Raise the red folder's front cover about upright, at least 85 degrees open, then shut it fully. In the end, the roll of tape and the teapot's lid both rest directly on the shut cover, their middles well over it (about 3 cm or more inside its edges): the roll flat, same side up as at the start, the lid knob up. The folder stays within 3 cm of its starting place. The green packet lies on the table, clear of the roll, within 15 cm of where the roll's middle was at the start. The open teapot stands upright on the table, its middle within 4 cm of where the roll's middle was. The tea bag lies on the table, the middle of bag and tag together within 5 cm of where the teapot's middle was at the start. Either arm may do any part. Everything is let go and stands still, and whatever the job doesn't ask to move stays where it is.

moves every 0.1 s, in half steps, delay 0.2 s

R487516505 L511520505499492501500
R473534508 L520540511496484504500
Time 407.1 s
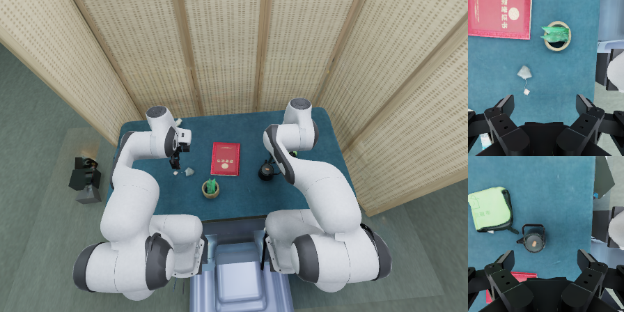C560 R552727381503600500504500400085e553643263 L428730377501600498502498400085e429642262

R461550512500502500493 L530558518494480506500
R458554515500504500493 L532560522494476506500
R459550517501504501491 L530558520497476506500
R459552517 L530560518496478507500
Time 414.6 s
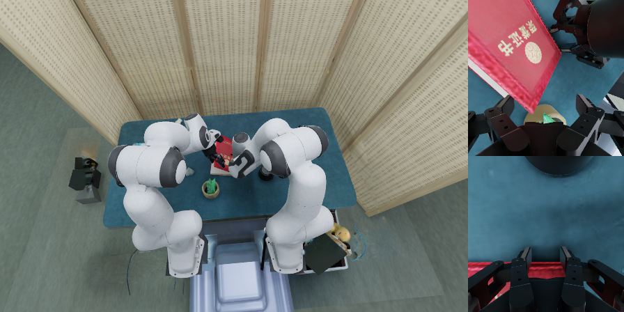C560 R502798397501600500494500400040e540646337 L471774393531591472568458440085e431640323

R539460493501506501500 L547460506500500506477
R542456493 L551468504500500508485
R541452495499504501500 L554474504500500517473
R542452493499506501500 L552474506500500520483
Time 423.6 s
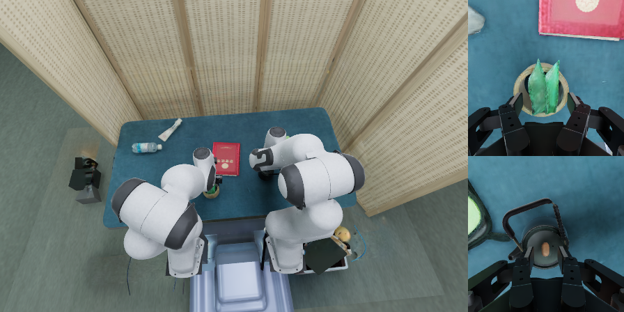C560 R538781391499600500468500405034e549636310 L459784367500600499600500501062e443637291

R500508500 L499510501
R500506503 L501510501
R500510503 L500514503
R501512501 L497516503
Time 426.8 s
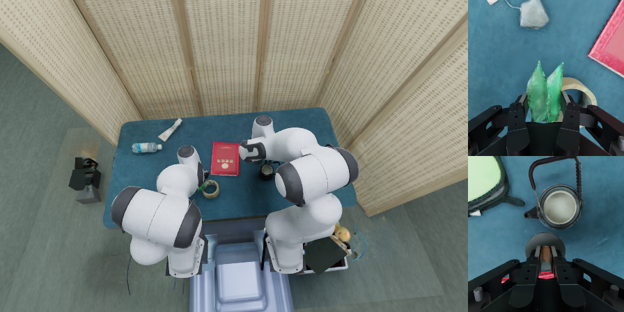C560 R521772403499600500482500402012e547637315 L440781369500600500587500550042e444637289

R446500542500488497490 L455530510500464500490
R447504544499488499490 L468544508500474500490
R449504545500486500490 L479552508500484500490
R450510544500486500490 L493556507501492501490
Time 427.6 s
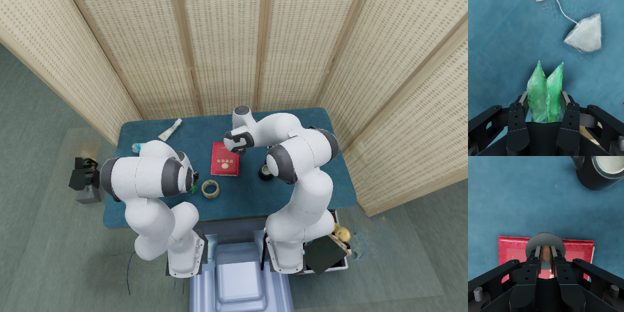C560 R498777420500600500503500400012e542645335 L429797371499600500570501571042e428638316

R457530539501488499490 L503516503e460512528
R456532538501488499490 L500508503500500500520
R464528535501490499490 L500500506500500500520
R475518526501492499490 L499500501500500500520
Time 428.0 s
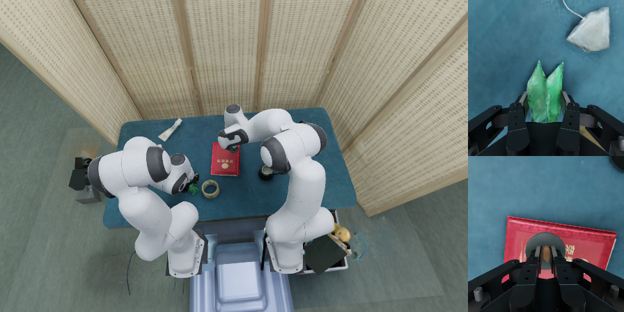C560 R488784427499600500512500401012e539652345 L429800371500600500570500571042e419640322

R485516519500494497490 L499500501500500500513
R489514514
R489516514500496500490
R490514513
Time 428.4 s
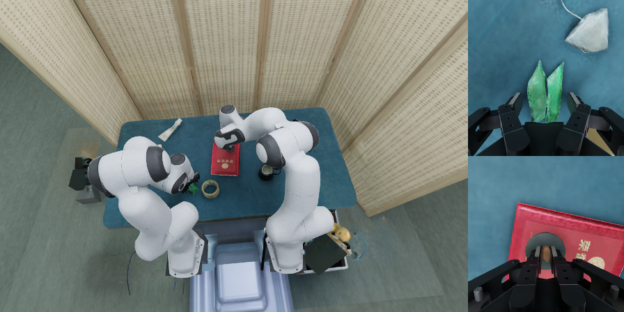C560 R484788431500600500517500401012e537657351 L429800371500600500570500572062e419640322

R496508510
R497506506
R499508504
R500510506
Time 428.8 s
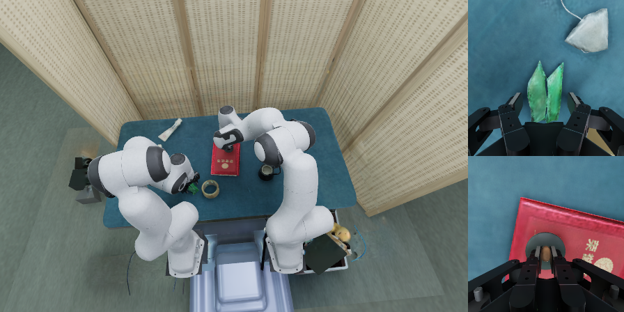C560 R483791432499600499518500402012e536659354 L429800371500600500570500571062e419640322

R500506506
R500502506
R500500503
R502500504501500499518
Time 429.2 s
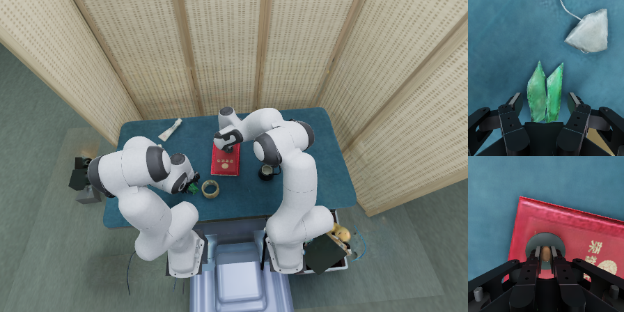C560 R483793432499600499518500402012e535660354 L429800371500600500570500571062e419640322

R502500504501500499518
R502500504501500499518
R502500504501500499510
R502498504
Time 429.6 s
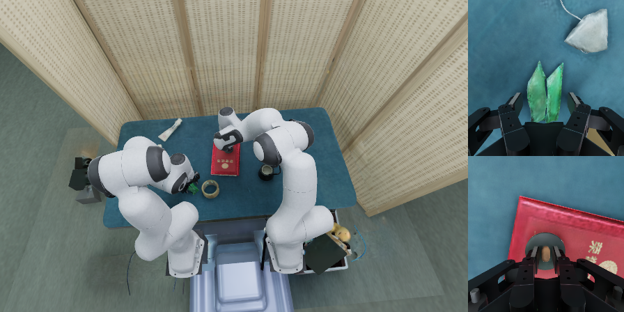C560 R483794432500600500519500402029e535661355 L429800371500600500570500571062e419640322

R502498504
hold
hold
hold
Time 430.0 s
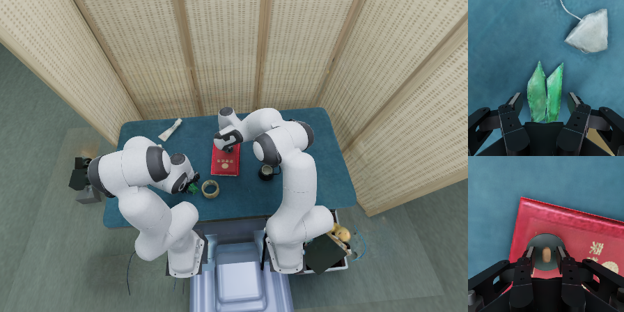C560 R483794433500600500519500402030e535660354 L429800371500600500570500571062e421640321

R503480497 L500480500
R506460494 L500460500
R525456477500482500500 L500438494e651476393
R541472459500466503500 L508426488500502503500e662484367
R554490452500466503500 L534418491501510499495e652494352
R553490453502466504500 L552414492503516497495e633504340
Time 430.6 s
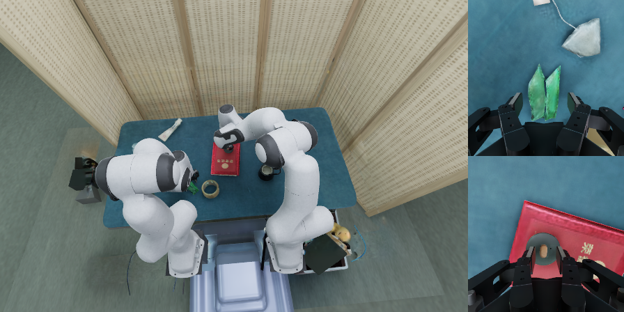C560 R487787429501600500531500405030e538655349 L428795372498600499570502572062e433638310

R547484454500464503500 L575430494503518494494e598512362
R548484452502464504500 L576456495501514496500
R551486455502464504500 L552492497499514499492
R551488452502466504500 L551498502500518500494
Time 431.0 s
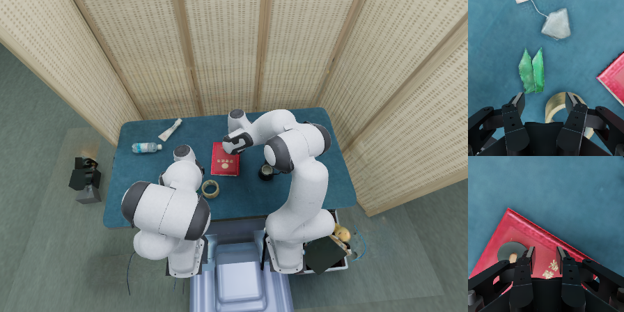C560 R499784419499600501558502419030e544648340 L442781371500600500578500562053e450638290

R550486451501466501505 L561496500501520501492
R548486452501464501505 L561496497501518501500
R550486453501464501500 L555498497500514500493
R551486455502466504500 L557500499500514500500
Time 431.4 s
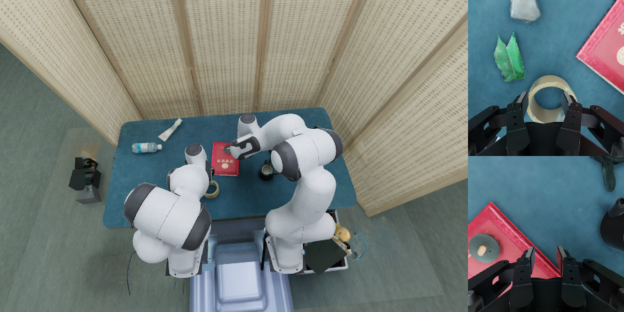C560 R508782411498600502575503434035e547643332 L454781371500600500586500551044e451639287

R551486455502466504500 L561502500499514501493
R550488453501464501500 L555502500500514503500
R528492471501480501500 L528502502501508501500
R523494475501484501500
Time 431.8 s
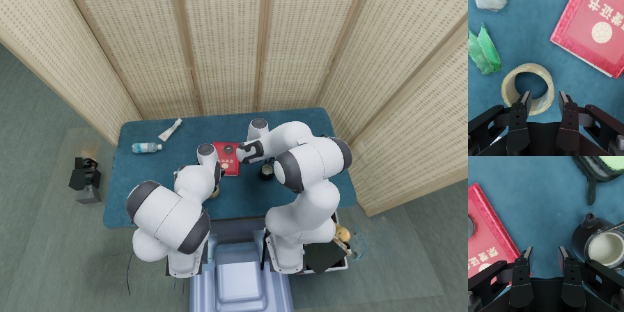C560 R519780402496600501590504457035e548639321 L467781371500600499591500541036e451639288

R526494475501478501500 L492502500
R536492468501480501500 L496502499
R522492480500488500500
R512496487499490501500
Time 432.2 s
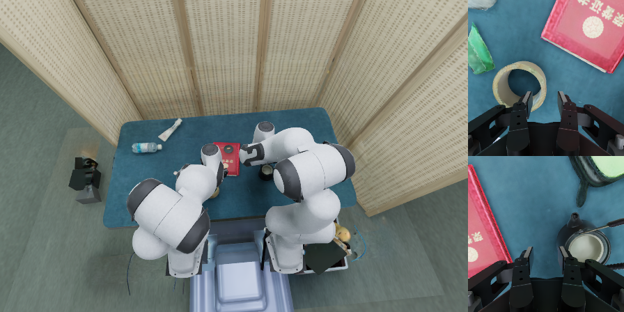C560 R525778397495600502595505469035e547637315 L467781371500600500591500541036e451639288

R512498487499488501500 Le511504494
R519496485501490501500 Le513504493
R515496484501492501500
R510496487500492500500
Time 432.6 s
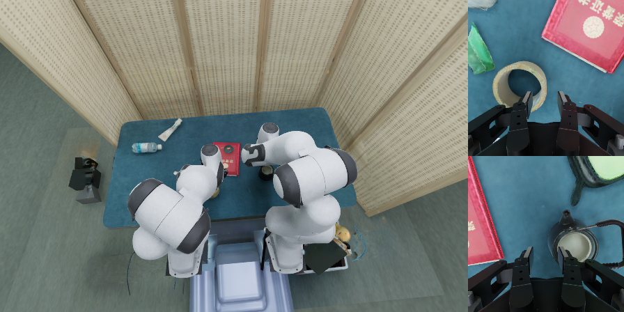C560 R528778395494600501597506477035e546636311 L467781371500600500591500541036e452639288

R511498488500492500500
R514496488500492500500
R512496487500494500500
R505498491
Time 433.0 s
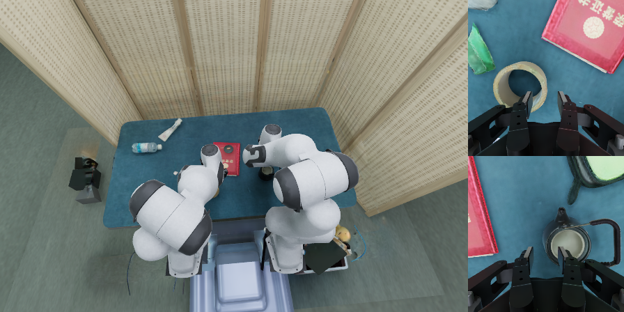C560 R530777393494600501598506483035e546636308 L467781371500600500591500541036e452639287

hold
hold
hold
L499518499
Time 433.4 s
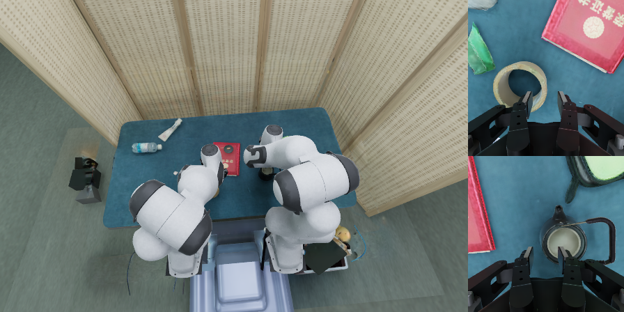C560 R530777392494600501598506483035e546636307 L467781371500600500591500541036e452639289

L497532500
L497530500
L499522501
L500518500
L501522499
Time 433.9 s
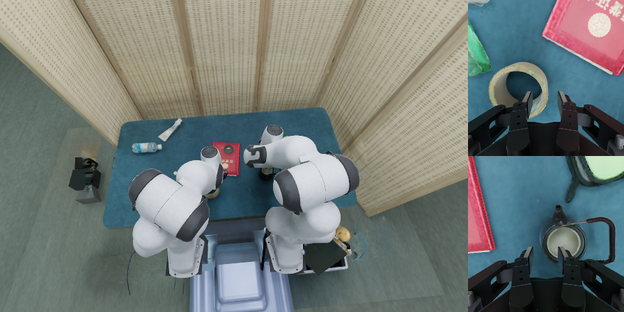C560 R531777392494600501598506484035e546636307 L466786371500600500591500541036e450638297

L499520501
L499512501
L501512499
L501514499
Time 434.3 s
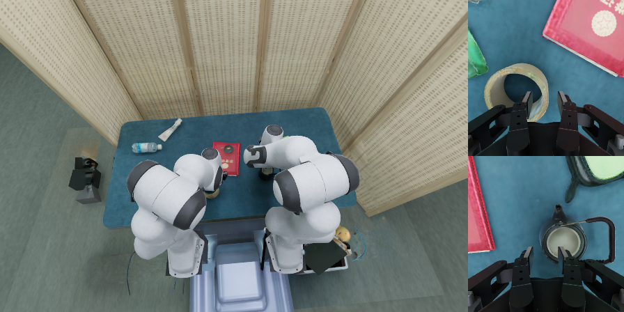C560 R531777392494600501598506484035e546636307 L467789371500600500591500541036e447638303

L500516500
L500510500499500499464
L501504499500500500464e499500507
L504500498501500501468e508502497
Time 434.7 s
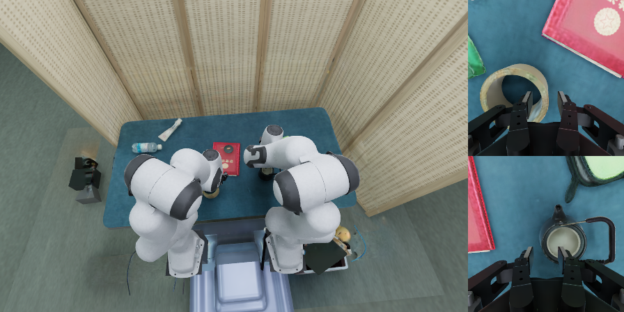C560 R531777392494600501598506484035e546636307 L466792371500600499591500541027e445638308

L501500501501500501478
L499500501500500500487
L500500500499500499490
L501500499500500500490
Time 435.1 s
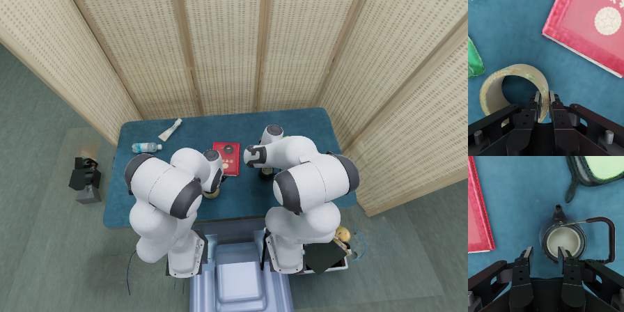C560 R531777392494600501598506484035e546636307 L467792371499600500591501541010e445638308

L501500499500500500490
hold
hold
hold
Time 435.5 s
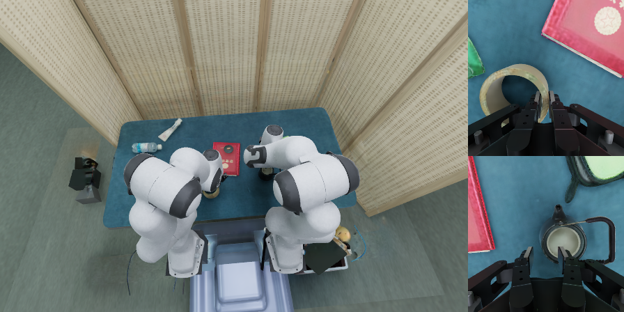C560 R531777392494600501598506484035e546636310 L467791371500600500592500540010e447638304

R499522501 L502482504500504500490
R499544501 L504462510500508500490
R499560504 L519456532501516499490
R499560507 L527468547500522500490
R497540506 L521488553497528497490
R496528504 L517496549499534499490
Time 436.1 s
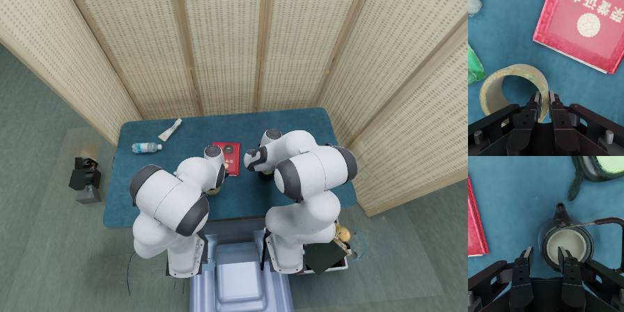C560 R530787391494600501598506484035e548638317 L470785376499600501595500530010e448638301

R499512504501500501466 L524500545500536500490
R502506504501500501466 L527500550501538501490
R500504503500500500468 L531498566499542499490e374524618
R499502501500500500478 L530498576500544500490e405534608
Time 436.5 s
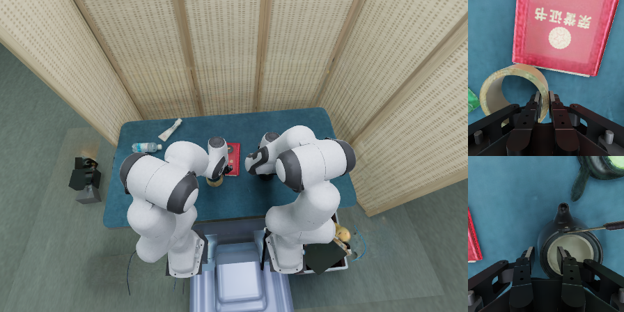C560 R530790392494600501598507484022e549639323 L475784384500600500600500506010e437639315

R500504500500500500484 L529500571500538503490
R500504500500500500485 L524498553501530501490
R500504500500500500485 L518500536501522501490
L511508532500516500490
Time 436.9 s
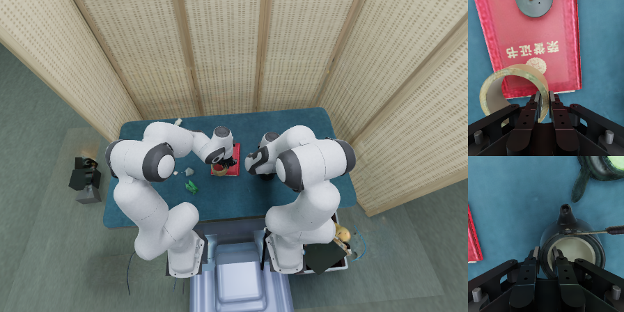C560 R530790392494600501598506484015e549639323 L481784397500600500597500477010e422644333

L508512527500514500490
L509512522500512500490
L505510518500510500490
L502504513
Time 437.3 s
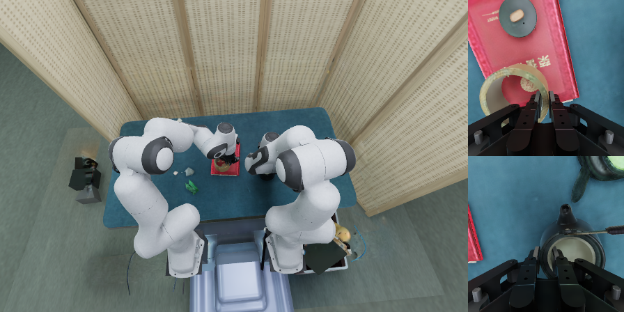C560 R530790392494600501598506484015e549639323 L484786402501600500594499466010e420648339

L499506507
L497512503
L497516503
L499512504
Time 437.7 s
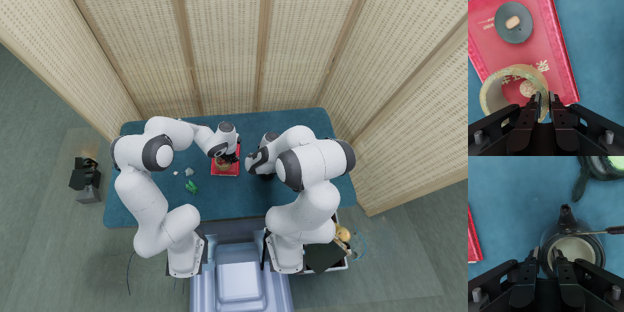C560 R530790392494600501598506484015e549639323 L484787403500600499593500464010e419650341

L499506507
L500504506
L500506503501500501521
L499506504501500501521
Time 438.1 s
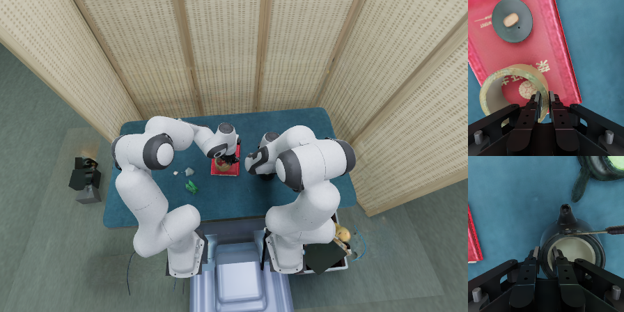C560 R530790392494600501598506484015e549639323 L484789403500600500593499464010e419651342

L499502504500500500521
L499500504500500500512
hold
hold
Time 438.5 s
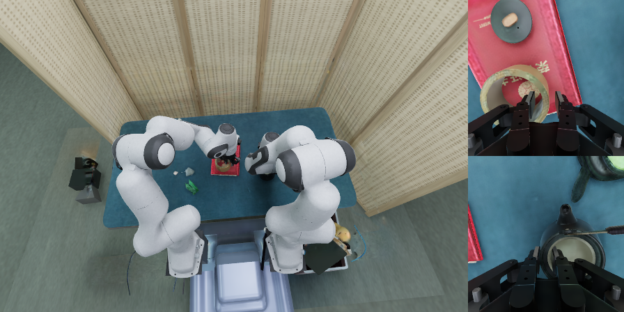C560 R530790392494600501598506484015e549639323 L484789403500600500593500464032e420651343

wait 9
L500478500
L497456500
L470450494
L447464486
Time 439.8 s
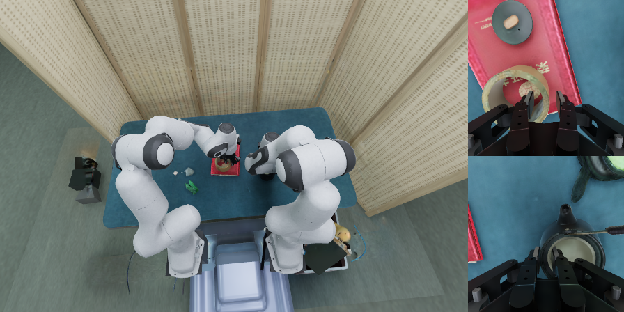C560 R530790392494600501598506484015e549639323 L484786404500600500593500464032e419649340

R494484497 L433486478
R487466496 L434492482
R464452488500496500490 L434494482
R446454482501494499490 L436492483e531474444
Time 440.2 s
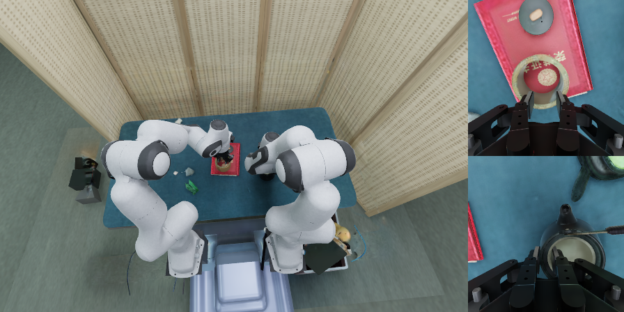C560 R529788392493600501598507484015e548638320 L471781401500600500593500464032e420643329

R434472476500494500490 L433494483e544474442
R436482480500496500490 L434494482
R437488482500496500490 L446496484
R460492490 L460498490
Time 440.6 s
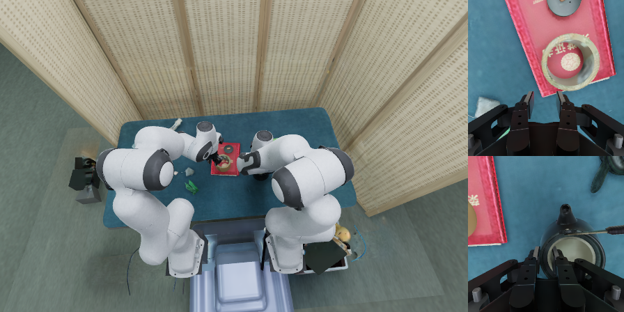C560 R517782387494600501599506488015e544637311 L457779398500600500593500464032e423639320

R459494488500496500490 L457496490
R452494487500494500490 L443494484
R429494479500494500490 L429496482
R424496478500496500490 L430496483
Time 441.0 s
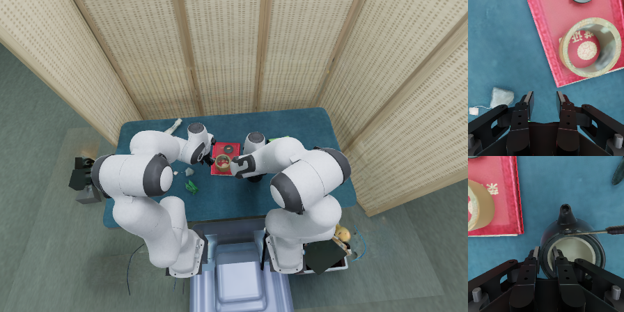C560 R507781384494600500600506492015e542637309 L447778396500600500593500464032e419638315

R434498482501494499490 L437498482
R435498485501494499490 L437496482
R432498482500496500490 L434496482
R430498481500496500490 L434496482
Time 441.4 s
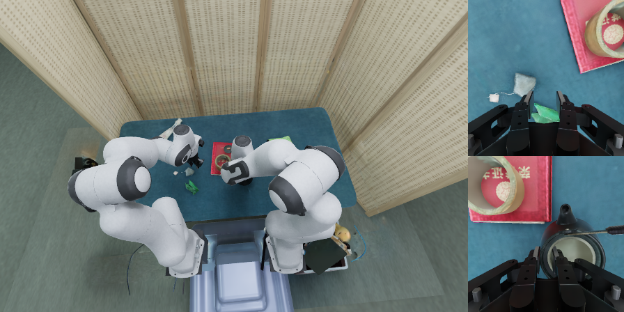C560 R493780379494600500600506497015e541637311 L432777394500600500593500464032e406639308

R433498483500494500490 L436496480
R434498482501494499490 L436496480
R433498480500496500490 L437496482
R430498481500496500490 L436496483
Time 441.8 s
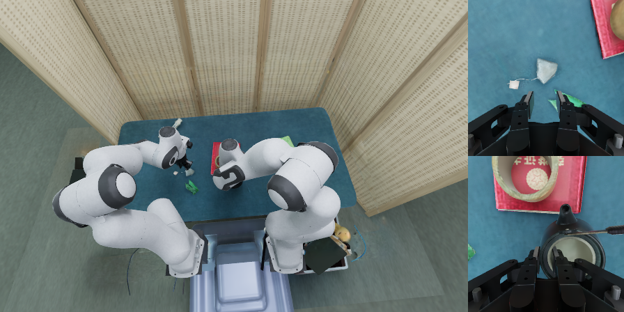C560 R479781375494600500600506501015e539638314 L418776390500600500593500464032e398641301

R432498482500494500490 L437498482
R433500483501492499490 L434498482
R433502480501492499490 L434498482
R434506482 L437496485
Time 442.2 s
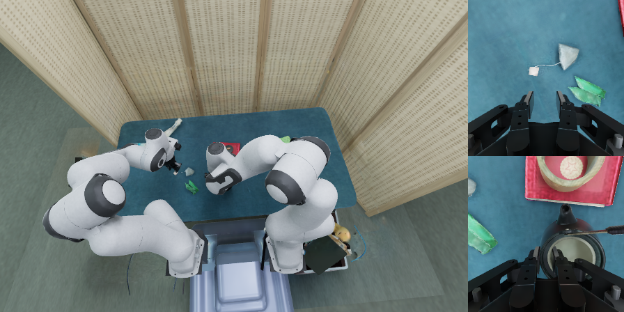C560 R465781370494600499600506506015e536640320 L404775387500600500593500464032e393643293

R442508486 L444498486
R462506494500498500490 L464500491
R476512499 L473500491
R483516500 L476500491
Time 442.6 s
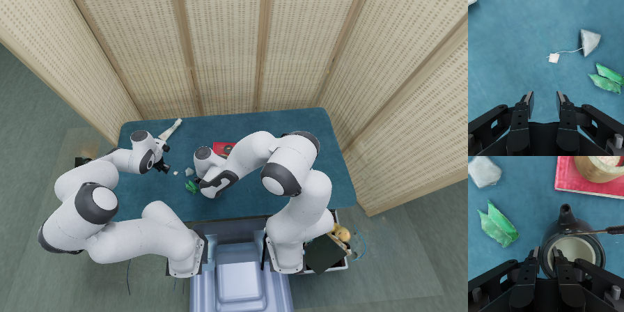C560 R453783366494600499599507509015e533643327 L392774385500600500593500464032e390645288

R483520498 L470500491
R483514498503498500490 L477500492
R487508502 L486502495
R490502502 L494502497
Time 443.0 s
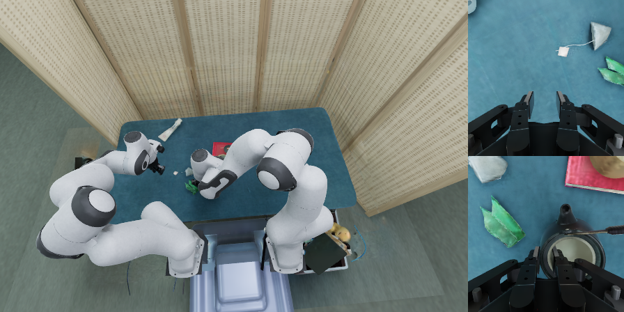C560 R451787365494600499599506510015e531645331 L386773383500600500593500464032e390645285

R494506503
R499510504 L503502497e493504496
R497514503 L503502497e493506496
R494508500
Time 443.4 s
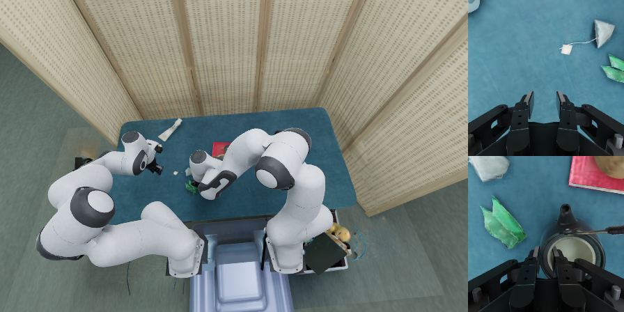C560 R450788365494600499599506510015e530646332 L385773383500600500593500464032e389646285

R494502503
R496500504
R497502503500500500521
R494500503501500501521
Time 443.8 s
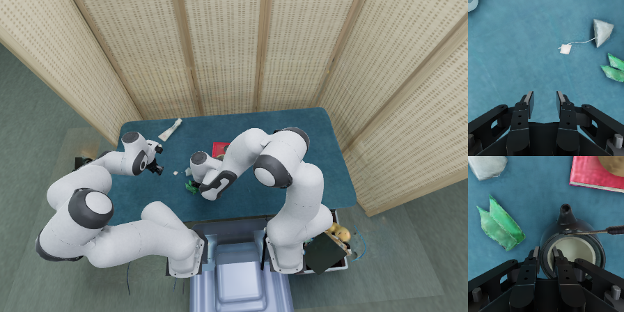C560 R450790365494600499599506510015e529647333 L385773383500600500593500464032e388646284

R496500502501500501521
R496500502500500500513
hold
hold
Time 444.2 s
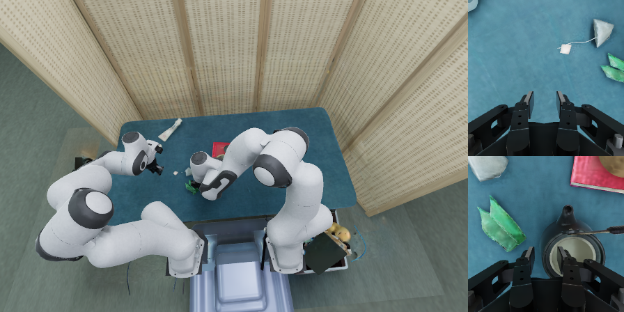C560 R450790365494600499599506510036e529647334 L385773383500600500593500464032e388646284

hold
hold
hold
hold
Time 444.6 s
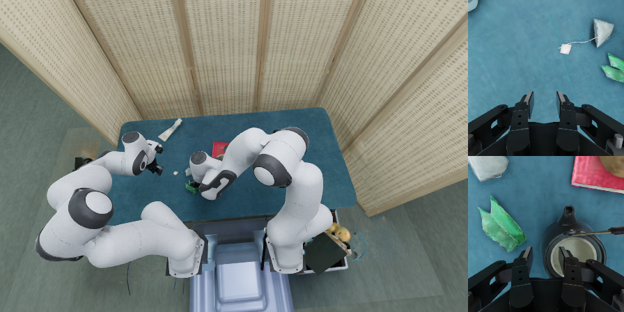C560 R449790365494600499599506510036e530646332 L385773383500600500593500464032e388646284

R500478500 L482500499
R501456501 L463500498
R492440514501490499500 L446500499
R482444522501478499500 L442498497
R468466533499472499509 L443500496
R467482540497472497509 L443498499
